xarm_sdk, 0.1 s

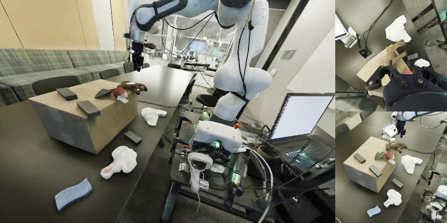R 612 -143 417, 3 4 -100, -80 60 0, 57. Camera 196 563 595, 17 -83 -53, -95 -29 15
arm.set_servo_cartesian([611.8, -143.0, 417.0, 180.0, 2.5, -126.8])
arm.set_gripper_position(545)

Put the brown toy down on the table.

arm.set_servo_cartesian([652.7, -161.8, 377.8, 180.1, -0.2, -115.2])
arm.set_gripper_position(551)
